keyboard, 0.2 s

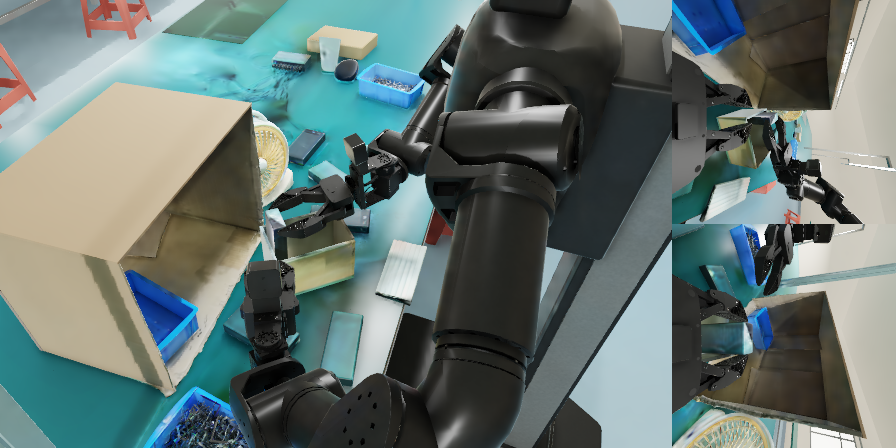R -121 715 759, -91 15 -39, -40 -1 92, 61. L -118 699 623, -12 24 96, 99 0 12, 30. Camera 872, 0 69 73, 100 0 0

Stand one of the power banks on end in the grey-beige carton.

R> a1 f3 x18
